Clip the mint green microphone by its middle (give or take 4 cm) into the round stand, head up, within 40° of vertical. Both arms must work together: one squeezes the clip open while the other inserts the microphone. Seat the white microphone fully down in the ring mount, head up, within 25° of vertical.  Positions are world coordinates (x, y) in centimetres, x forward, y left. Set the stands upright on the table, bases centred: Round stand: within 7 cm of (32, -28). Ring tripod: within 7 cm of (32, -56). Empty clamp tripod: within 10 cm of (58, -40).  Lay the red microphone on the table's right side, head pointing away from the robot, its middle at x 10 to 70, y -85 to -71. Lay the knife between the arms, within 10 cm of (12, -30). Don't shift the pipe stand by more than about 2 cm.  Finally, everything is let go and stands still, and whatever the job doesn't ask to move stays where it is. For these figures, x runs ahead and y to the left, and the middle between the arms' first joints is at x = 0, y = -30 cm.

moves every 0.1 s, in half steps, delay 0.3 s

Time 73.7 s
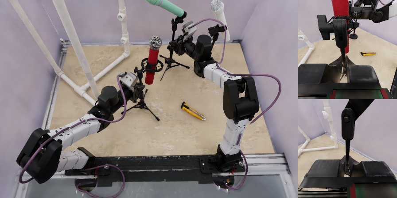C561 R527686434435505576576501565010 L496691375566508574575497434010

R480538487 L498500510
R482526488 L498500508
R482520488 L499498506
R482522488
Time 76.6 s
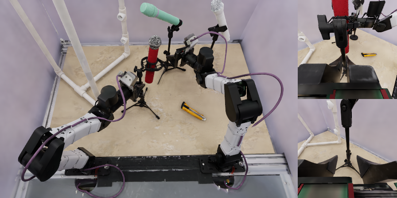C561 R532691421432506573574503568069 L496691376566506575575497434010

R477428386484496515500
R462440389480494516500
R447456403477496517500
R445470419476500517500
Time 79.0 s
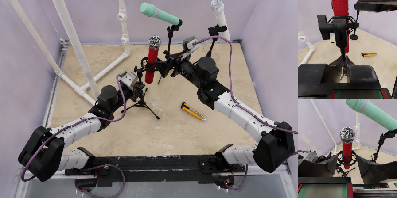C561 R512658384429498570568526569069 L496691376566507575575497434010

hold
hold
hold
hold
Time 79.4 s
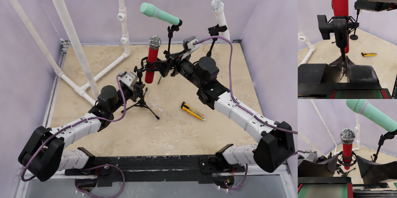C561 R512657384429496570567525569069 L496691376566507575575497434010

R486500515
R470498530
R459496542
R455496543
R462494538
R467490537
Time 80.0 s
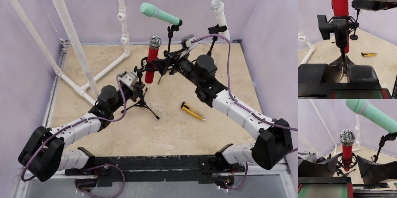C561 R509657386429497570567526569069 L496691376566507575575497434010

R478490526
R489492514
R497494503502504500460
R500494500501502502460
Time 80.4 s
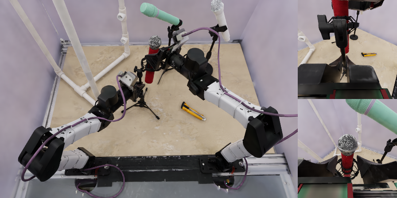C561 R503657393428497570567526570069 L496691376566507575575497434010

R502494500502502500460
R502494500502502500462
R502496500502502500462
R502496500502502500462
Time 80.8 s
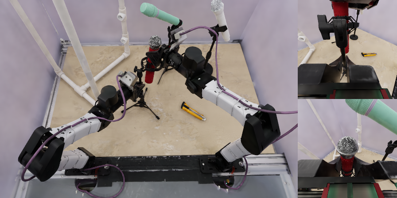C561 R502657394429497570567526569039 L496691376566507575575497434010

R503476505
R506460508
R507440512
R510428517 L500504498
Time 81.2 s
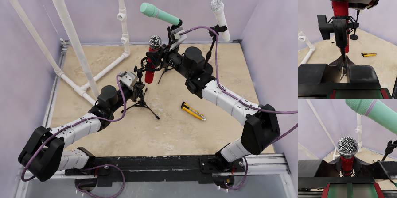C561 R502657394429497570567526569039 L496691376566507575575497434010

R513418522 L499514496
R517404523 L499522494493502503492
R523388526500502508490 L500530492492502506492
R524398522 L502528490492504506492
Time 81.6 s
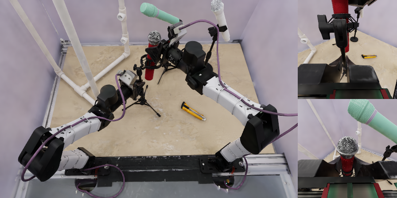C561 R501652395428499570568524570039 L496687377566502575575497434010

R517420523494498501490 L502526492493502504492
R515432522492496498490 L500524492493502504492
R512440519490496498490 L502518492
R512448517488496497490 L501512494
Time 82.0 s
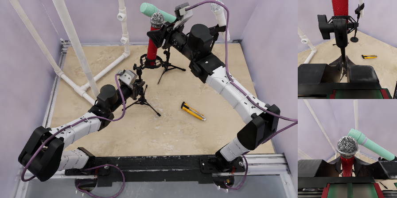C561 R504631399431492572569524569039 L496688377565504575576497435010

R510478511489496495490
R509508506487496495490
R507532504485496492490
R505534505487496493490
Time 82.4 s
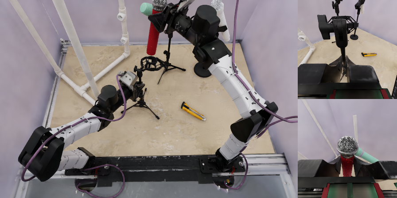C561 R504618402431490571568524570039 L495691376566507575575497434010

R507526506491498496490
R507518506492498498490
R507512506494500499490
R503510503 L498496501
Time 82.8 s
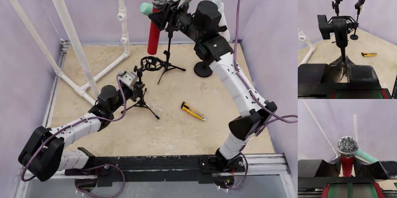C561 R504619402430494571568525569039 L495691376566507575575497434010

R500506500
hold
hold
hold
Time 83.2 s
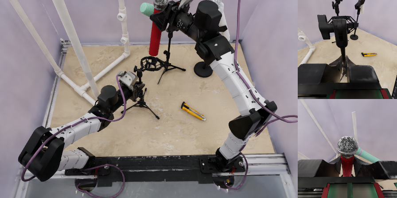C561 R506620403430496571568526569039 L495691376566507575575497434010

hold
R520498492497502497490
R539496484493502494490
R570494471486506491490
R595480454482508488490
R612464434482508488490
R618452417482506488490
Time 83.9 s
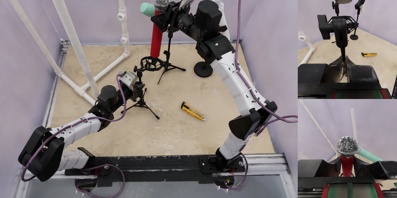C561 R508623404430501571569527567039 L495691376566507575575497434010

R627468413479506485490
R633496416474506481490
R631548430468508478490
R626586443463508475490
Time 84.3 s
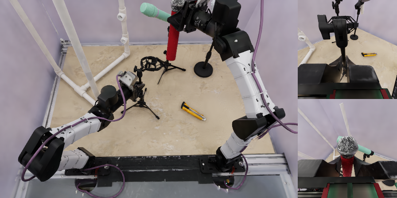C561 R524621401435512575575531559039 L495691376566507575575497434010

R613612455462506477490
R603622464464504477490
R597630471466504480490
R594624475470502479490
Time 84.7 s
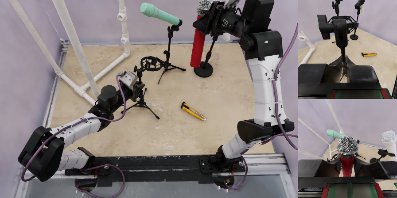C561 R546624395444527578582532548039 L495691376566507575575497434010

R594616477474502480490
R594610477476502480490
R590610476476502480490
R588612475474500480490
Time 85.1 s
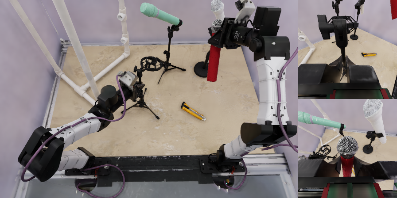C561 R564645395454548575588533534039 L495691376566507575575497434010

R586618477470500479490
R587626481468500478490
R588642486462502477490
R591654486456504477490
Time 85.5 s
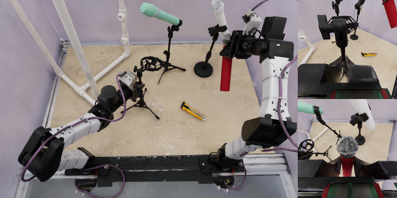C561 R582662393464562570593528523039 L495691376566507575575497434010

R590656484454504475490
R590650482454504475490
R587650477454504475490
R589650478453504475490
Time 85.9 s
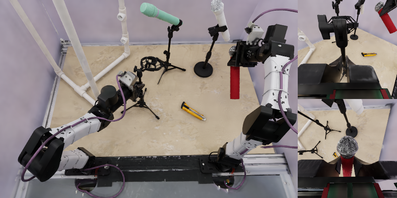C561 R594679394472574561596523516039 L495691376566507575575497434010

R587650477453504475490
R587648479453504473490
R579638479457504474490
R573628476460502476490
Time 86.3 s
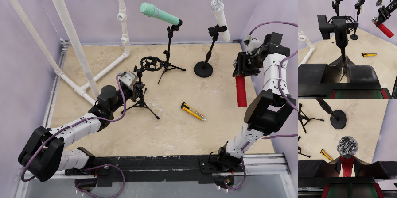C561 R607700393482588545598516507039 L495691376566507575575497434010

R557616476468500480490
R543606475475500486490
R524592475482498490490
R511582478487496493490
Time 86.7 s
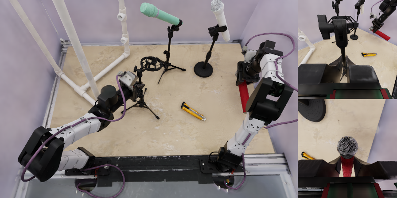C561 R618721394493596528600507501039 L495691376566507575575497434010

R505568481489496495490
R502558482490496498490
R500542482492496498490
R497530479490496500490
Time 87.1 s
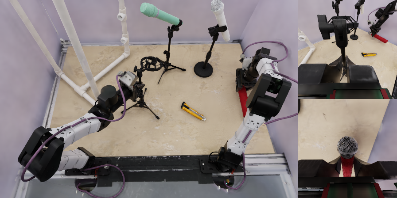C561 R622733393498597522600502500039 L495691376566507575575497434009

R495520476490496500490
R496516474490496500490
R496516474490496500490
R494516472487496501490
